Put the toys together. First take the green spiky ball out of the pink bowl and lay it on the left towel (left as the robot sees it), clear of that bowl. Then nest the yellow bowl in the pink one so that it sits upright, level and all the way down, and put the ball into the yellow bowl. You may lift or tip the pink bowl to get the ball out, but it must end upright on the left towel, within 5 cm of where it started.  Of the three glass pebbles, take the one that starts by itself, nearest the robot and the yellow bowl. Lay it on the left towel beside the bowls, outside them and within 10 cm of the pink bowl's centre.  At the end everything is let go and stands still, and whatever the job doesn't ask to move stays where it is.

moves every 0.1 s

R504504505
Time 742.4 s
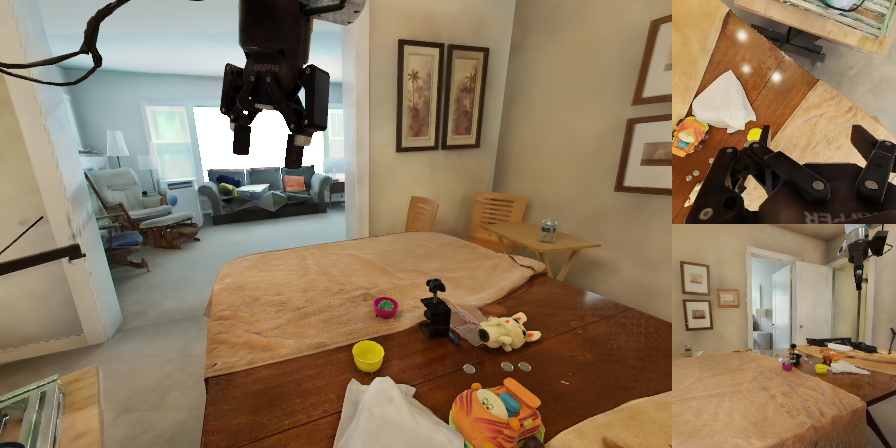C515 R476502338481598503419482555089e380434289

R507507509499499500500
R515515519498498500500
R522521528497496499500
R523521529497496499500
R526522532496495500460
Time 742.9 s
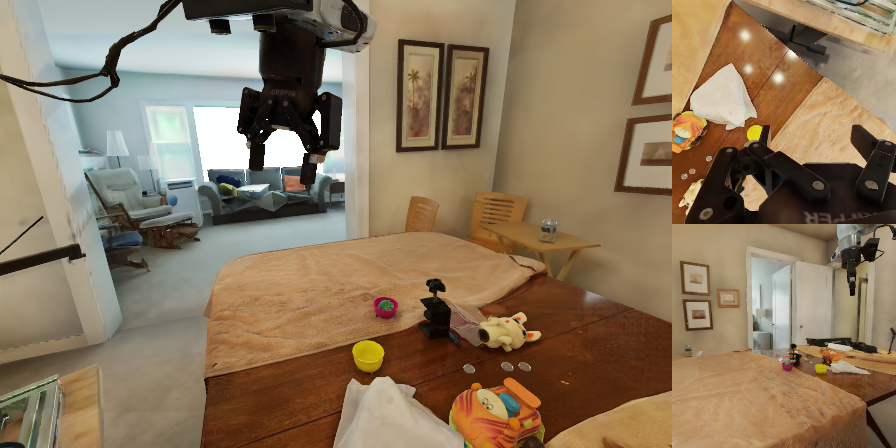C515 R480508344481598500417484553088e385433294

R528522533496495500460
R531523534495494499460
R526517527497495499460
R526518528496494499463
R527519528495493499472
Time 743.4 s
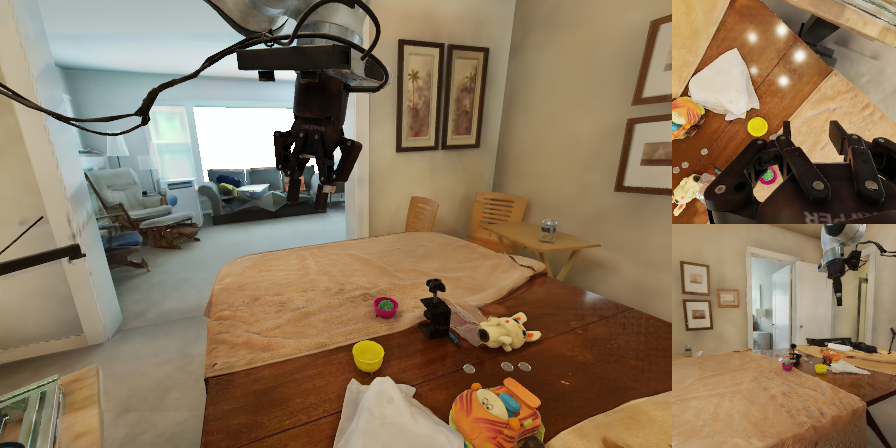C515 R487517354481598493414487549043e395433303

R530521531495492499482
R525517525495494499492
R527520526494493499500
R529521526494492499500
R532524529493491498500
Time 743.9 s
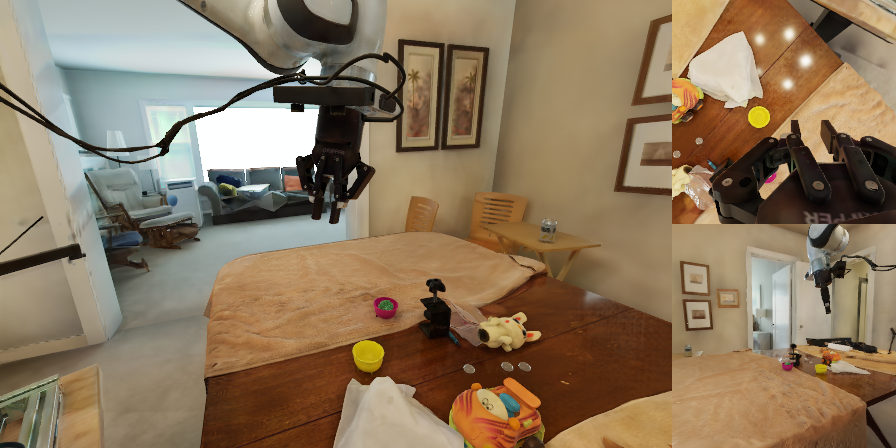C515 R494525363481597487411489544030e405436313

R527518523494492498500
R527521525493492498500
R529522526493492498500
R531525529492491498500
R527519523494492498500
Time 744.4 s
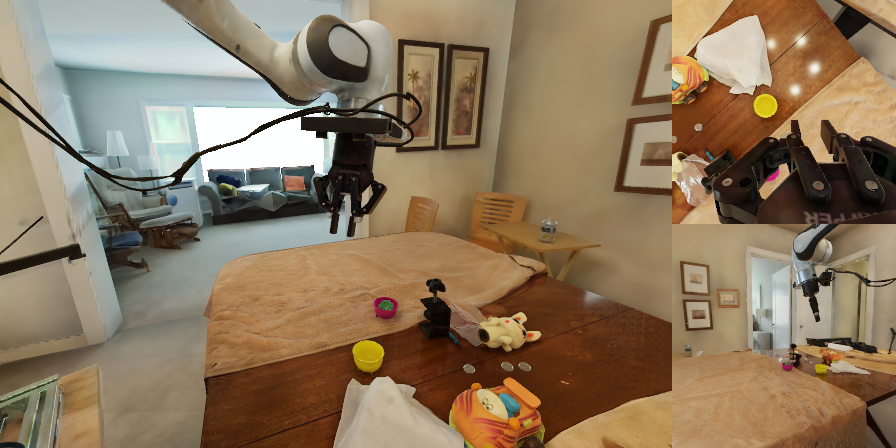C515 R501534372483596478407492537030e414441324

R528522524494492498500
R529523525493492498500
R531526528493491498500
R526520523494492498500
R526523524494492499500
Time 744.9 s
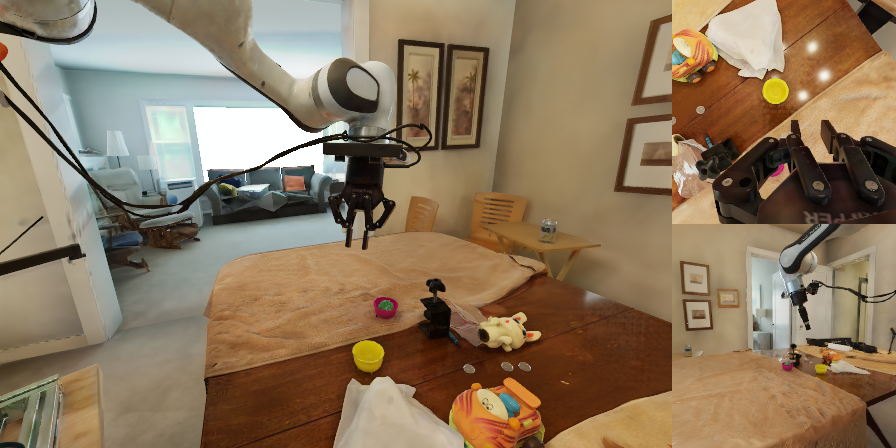C515 R508544381486595470404495529030e422449334

R527525525493492499500
R528527527493492499500
R523521521494494499500
R522524521493494499500
R522525521493494500500
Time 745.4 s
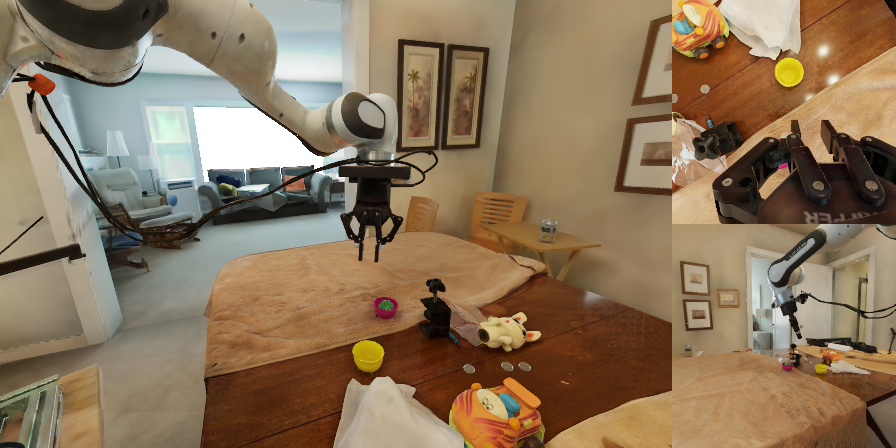C515 R515555389490593465403498523030e429459344

R524528523493493500500
R520521519494494500500
R520525519494495500500
R519525518494495500500
R518525518495495500500
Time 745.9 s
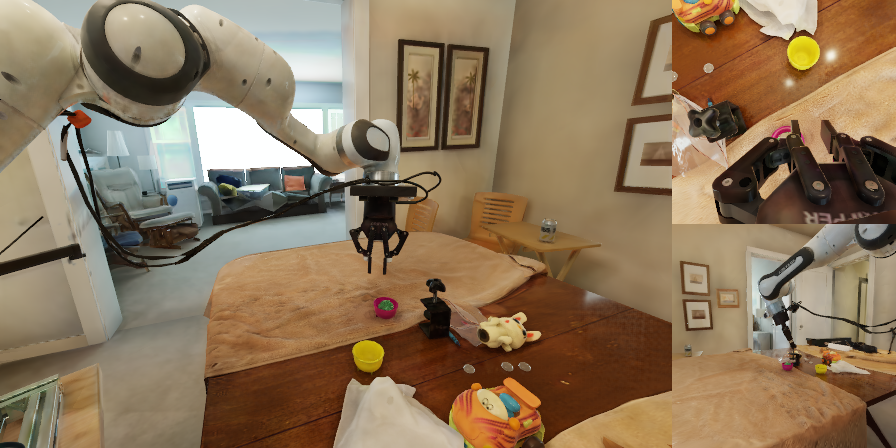C515 R521566396492591460402499517030e435472351

R515518513496496500500
R512517510497497500500
R510513508497498500500
R509511506
R507509505
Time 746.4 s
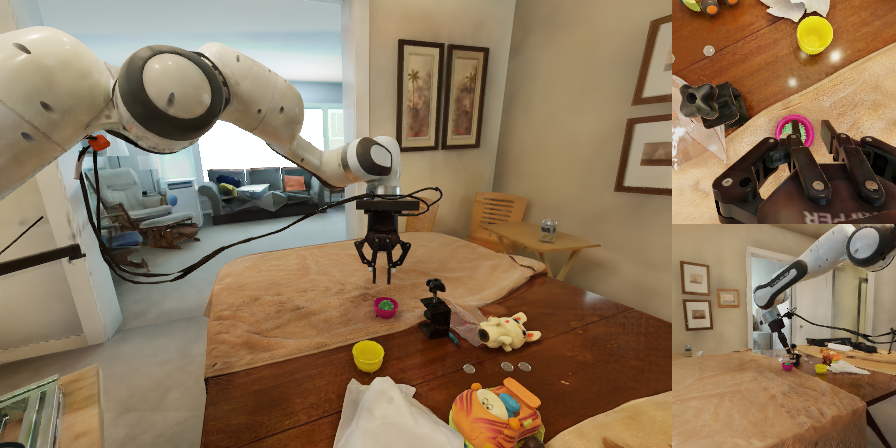C515 R524574399493590458401499515030e439481355

R506508503
R505506502
R505503501
R504502500
R504503500
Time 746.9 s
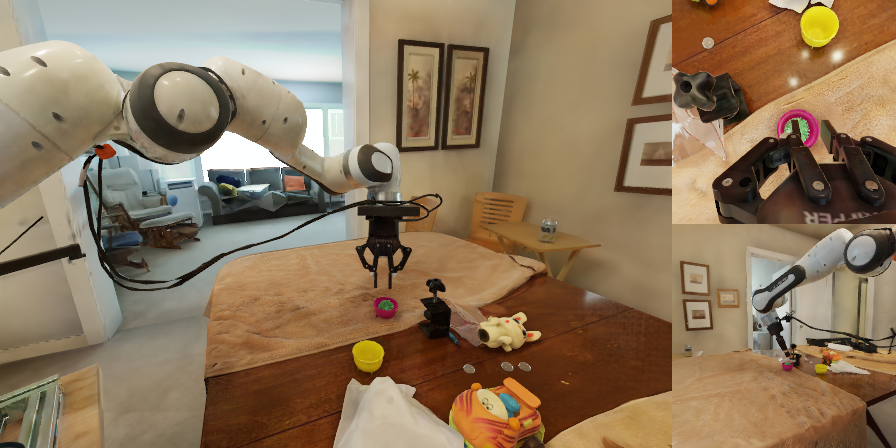C515 R525577401494590457401500514030e440485356

R503503499
R503504499
R503502498
R503500498
R503499499
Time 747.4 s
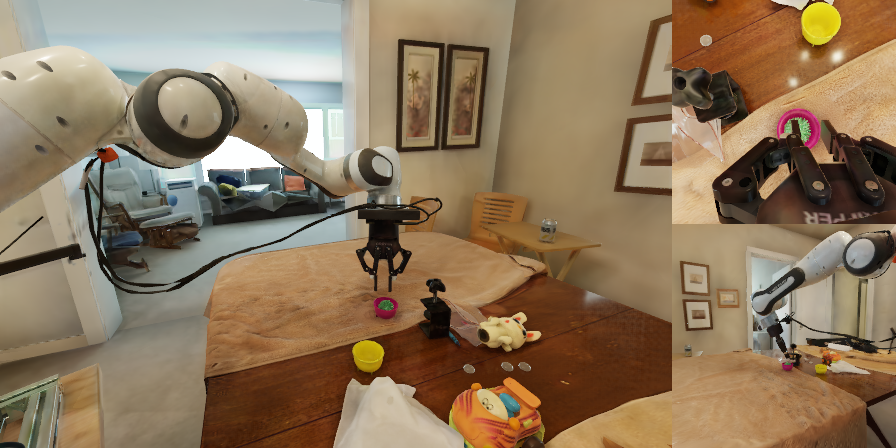C515 R525579401493590457401500514030e440486356

R503497499
R503497499
R503497499
R502498498
R501499499
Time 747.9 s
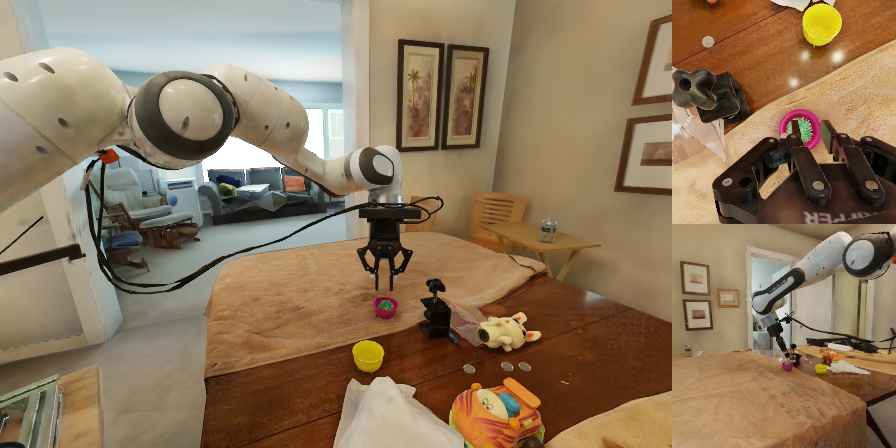C515 R525578400493590457401500515030e440487356

hold
hold
hold
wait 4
R502505498
R504511497
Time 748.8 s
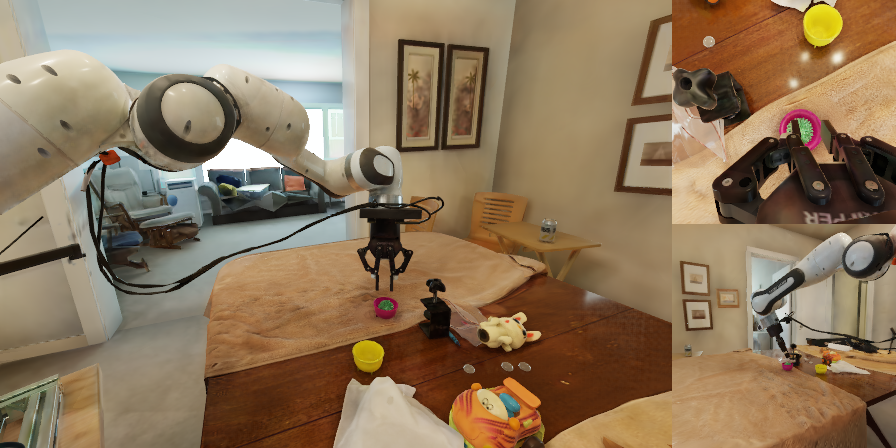C515 R526579400493590456401499514030e441488356

R505518497
R505523499
R505523501
R505521503
R506517505
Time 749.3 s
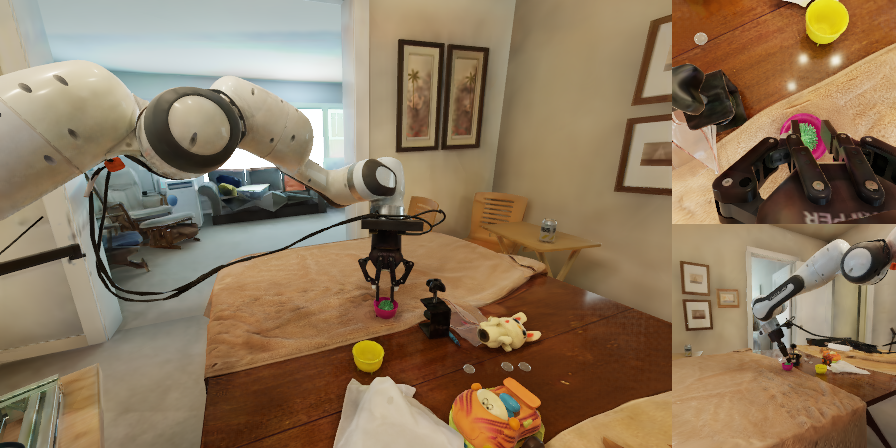C515 R526585398491589455401498515030e442491357

R506515505502500498500
R506513505502500498500
R506513505502500497500
R505510505503500497500
R505511505502500498500
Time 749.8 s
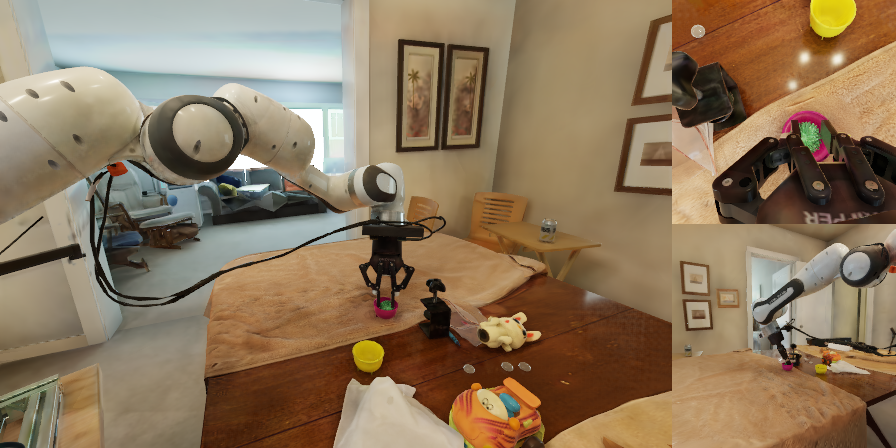C515 R526588399492589455401498514030e443493357

R503512505
R503513504
R503513504
R503512504
R502511505
R502511505502501498494
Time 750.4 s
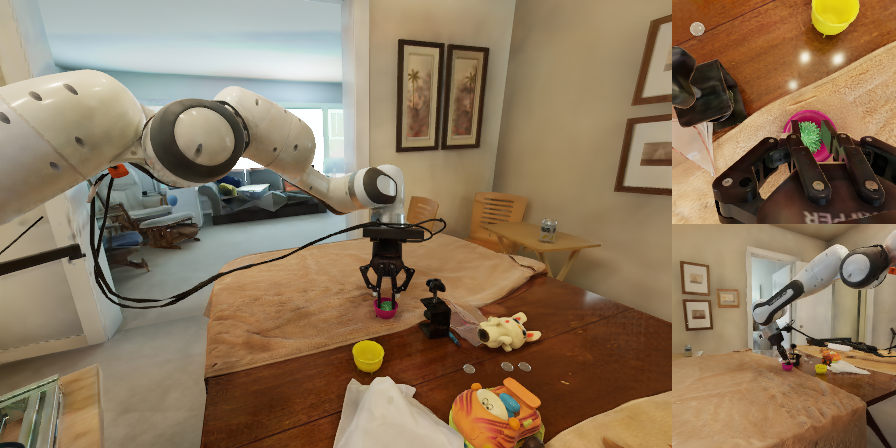C515 R526589399492589455401498514030e443494357

R502511504502501498494
R502511504502501498495
R501511504
R500510505
R500509504
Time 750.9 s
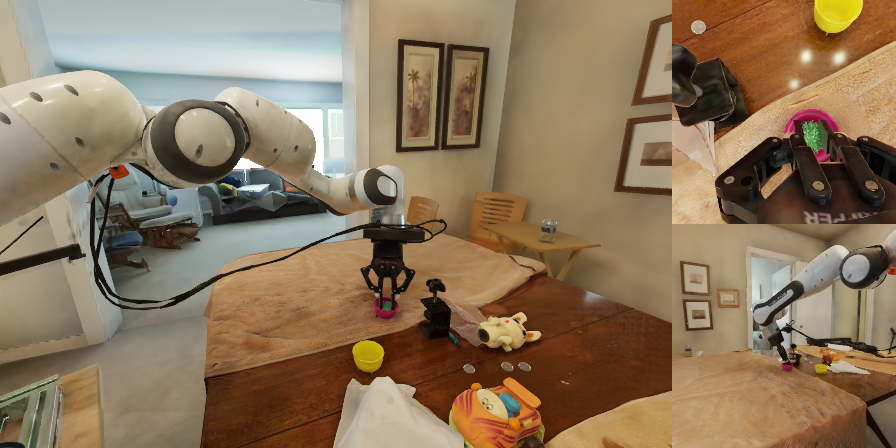C515 R527590399493589455401499514025e443495357

R500509504
R500509504
R500509504
R500509504
R500509504502501499492
R500509504502501499492
R500509504502501499493
R500509504
R500509504
R500509504
R500509504
R500509504
R500509504
R500509504
R500509504
R500509504
R500502504
R500495504
R500477504
R499459504
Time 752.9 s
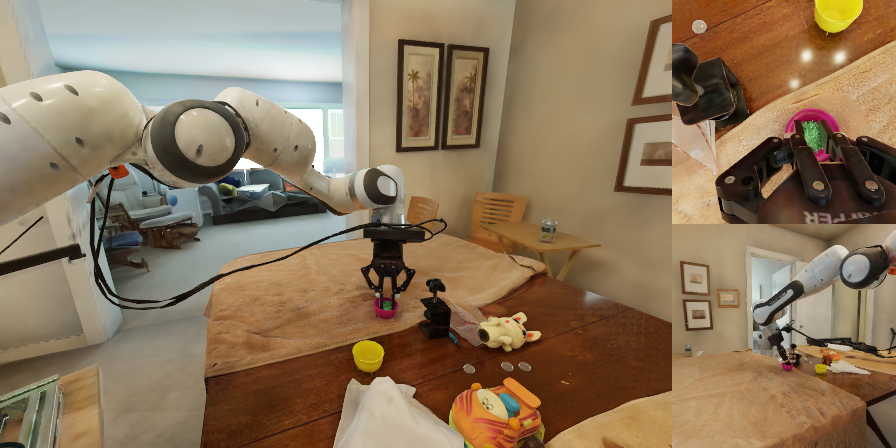C515 R528589399493589456401499514022e443493357

R486454498504504498490
R471453491507508498500
R458459484508511499500
R446472478510513499500
R437484475511515499500
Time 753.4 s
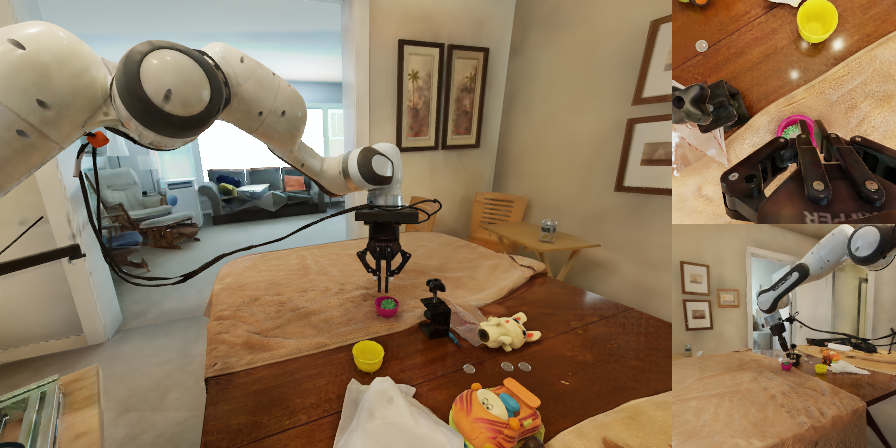C515 R523578399494593463402502522014e439479353

R500500500500500500500
R500500500500500500500
R511501506
R512502506
R507500501
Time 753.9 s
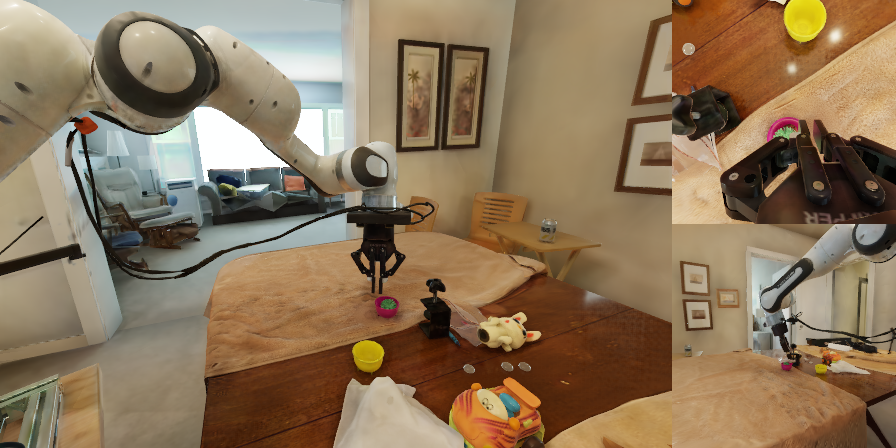C515 R521579399494594466403503524014e437474352

R503496498
R502493496
R501491495
R501492496
R500495497
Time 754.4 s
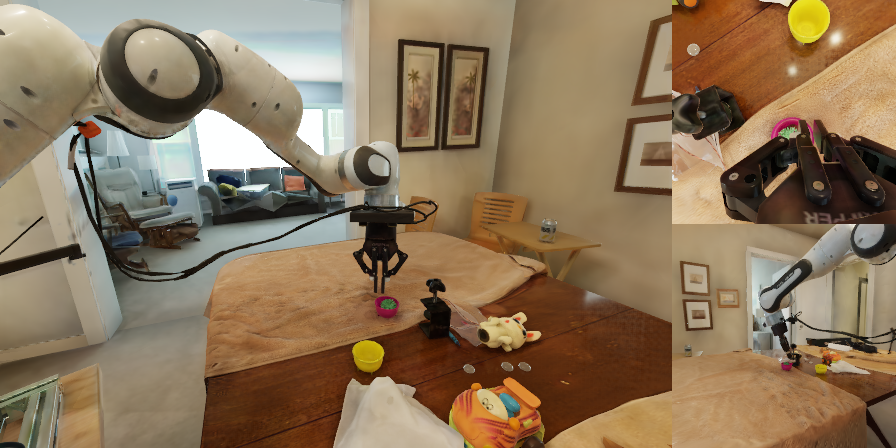C515 R523578398494593465403502523014e437475352

R498498499
R497500500
R497501501
R497501501
R498501500
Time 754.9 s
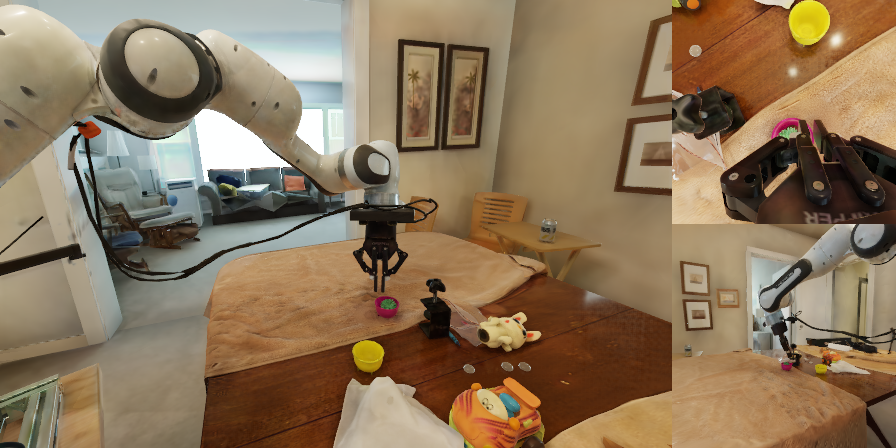C515 R522578399494593464403503523014e437475352

R498501500
R498501499
R498501499
R498501500
hold
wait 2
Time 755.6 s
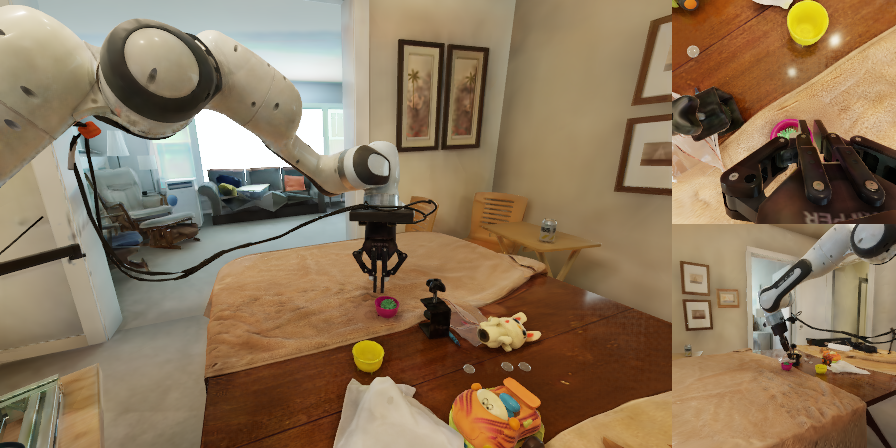C515 R522578398494593464403502523014e437475352

hold
hold
R501494500499498500516
R501489500499497500516
R509485505496491502514
R515482507493488503505
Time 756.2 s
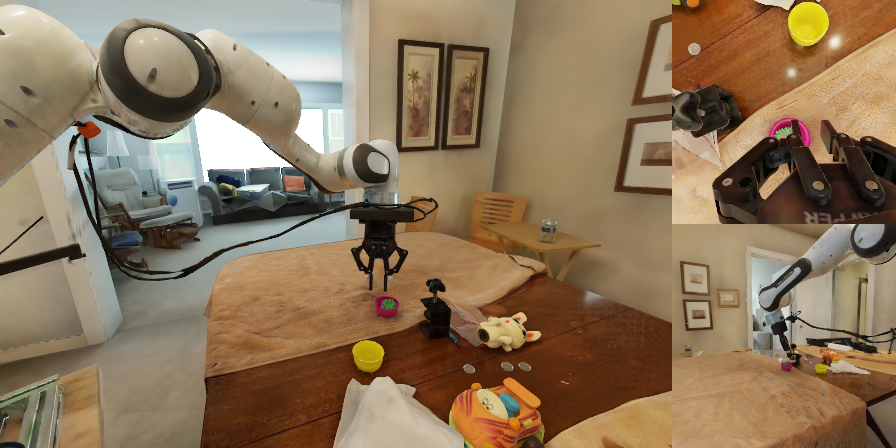C515 R522576399493593464402500519030e437476353

R519484508492488502500
R523495509492489500500
R523506507493490500500
R522512505493491499500
R519511503494493499500
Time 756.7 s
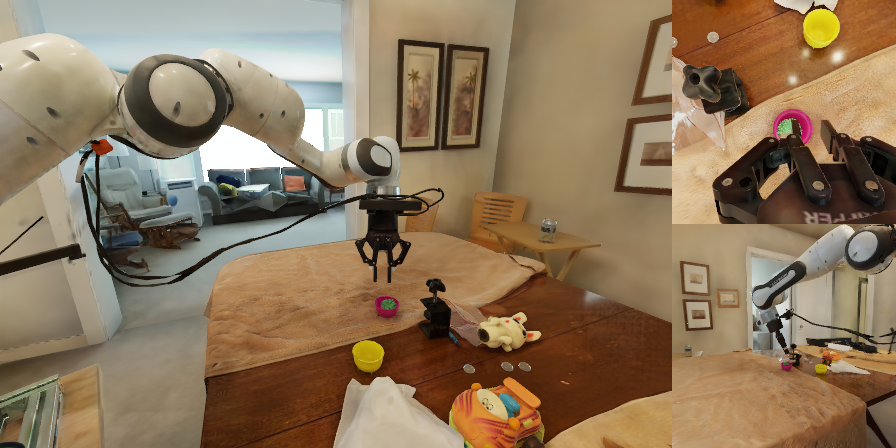C515 R525574402494591459400497508030e439483356

R516509501495495498500
R514507499496497498500
R512506498496498498500
R511505497496498498500
R510506497497498498500
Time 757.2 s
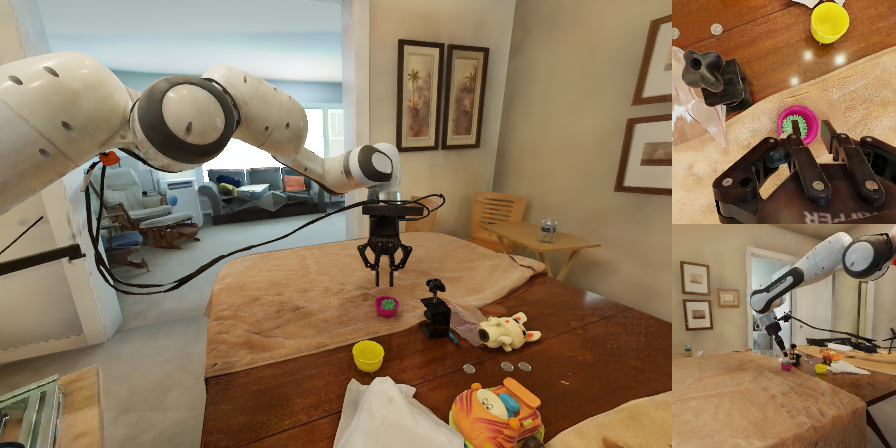C515 R526577403495590457400497506030e440488357

R510506496497499498500
R510505496497499498500
R510503497497499498500
R510502497497499497500
R510501497497499498500
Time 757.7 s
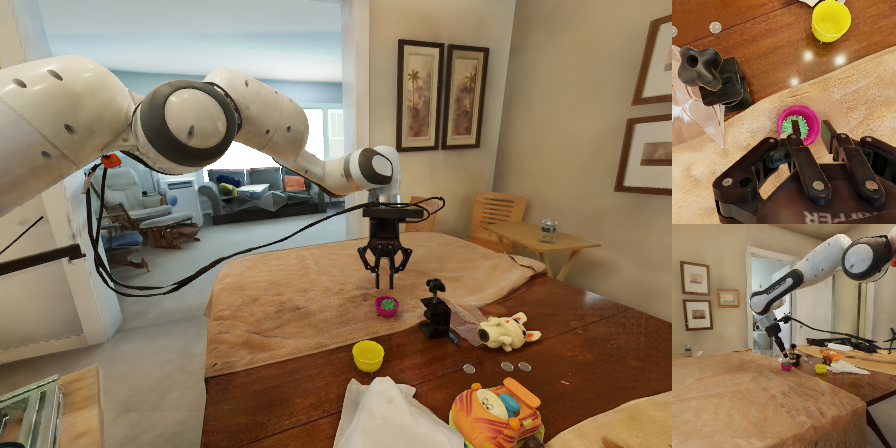C515 R526578403495590457400497506030e441489357

R510500497497499498500
R510500497497499498500
R508501497498499498500
R506501498
R504501499
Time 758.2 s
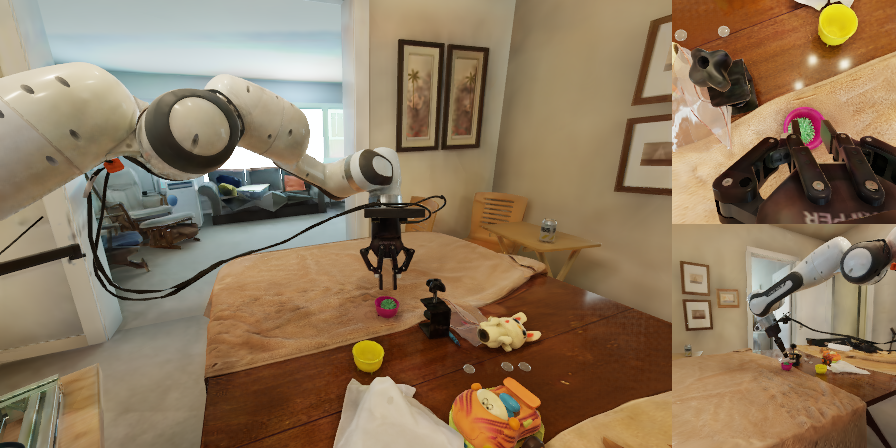C515 R528579402497589454400499505030e441492358

hold
hold
hold
R497499501
R497500501
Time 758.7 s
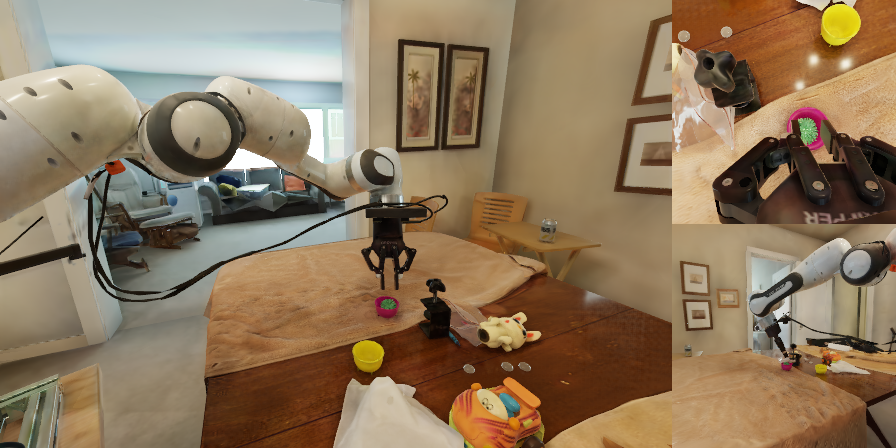C515 R529579402497589454400500505030e442492358

R497500500
R498500499
R499499499
R499499498
R499499499
R499499499
R498499499
R498499499
R498499499
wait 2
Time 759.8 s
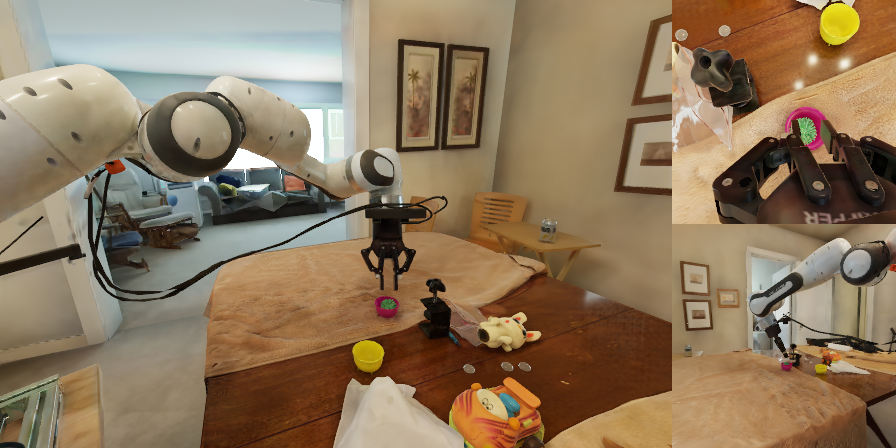C515 R529579402497589455400499505030e442492357

hold
hold
hold
hold
R501501501
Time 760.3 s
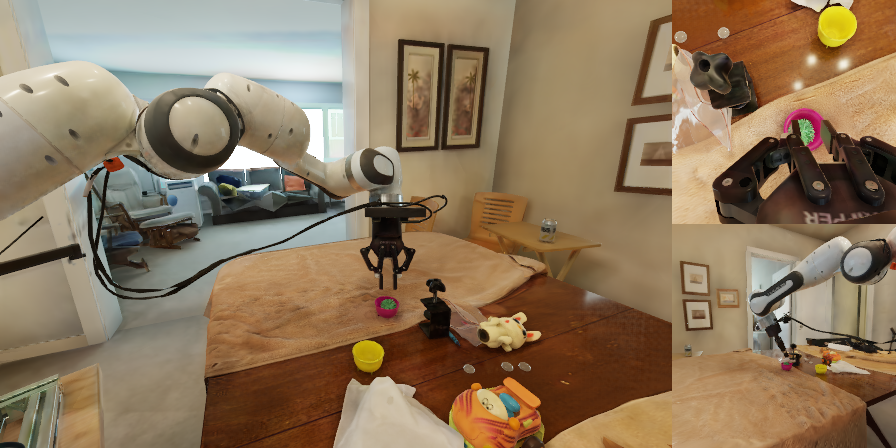C515 R528578402496589455400499505030e441491357

R501501501
R502501501
R504504502
R506507502
R506510501
R507513502
R507515502
R507517502
R507516502
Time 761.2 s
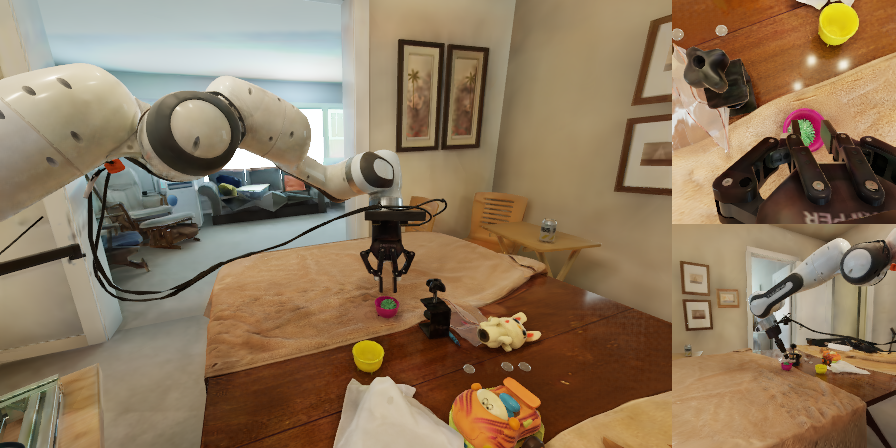C515 R528581401496589454400498505030e442492357

R507514502
R507511502
R507508502
R507507502
R507506502
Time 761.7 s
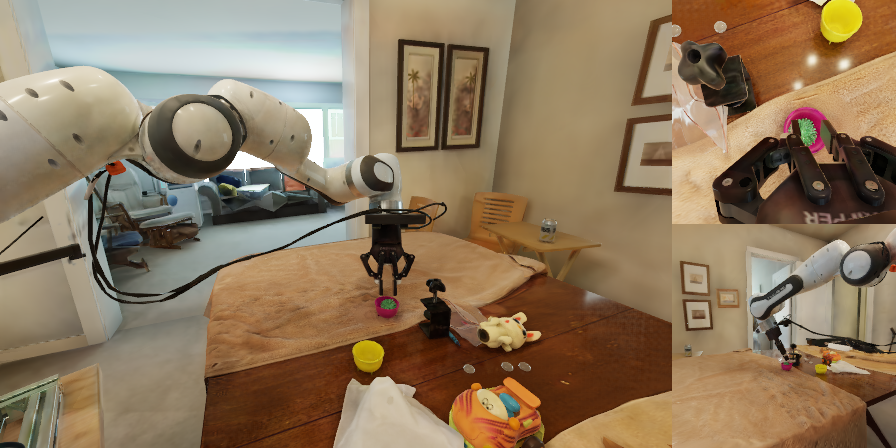C515 R528582401496589454400498505030e442493358

R506506502
R505505502
R504503502
R502501502
R501499502
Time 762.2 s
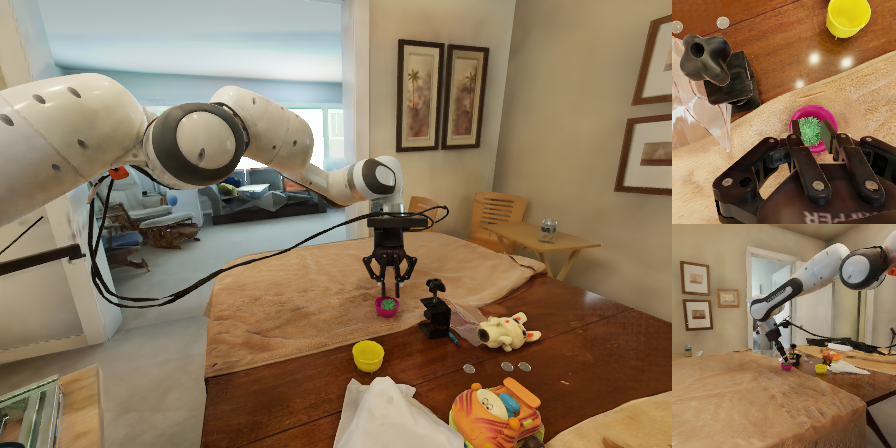C515 R530584402497589455400499505030e443495358

hold
R499498500
R498499499
R497499498
R497499498
R497499498
R497499498
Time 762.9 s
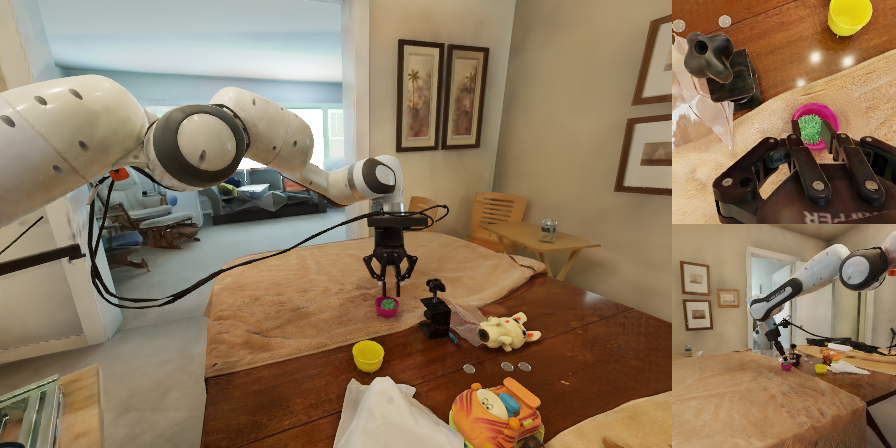C515 R530584402498589455400500505030e443496358

R497499498
R498499498
R498500499
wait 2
R497501499
R494502498
R493504497
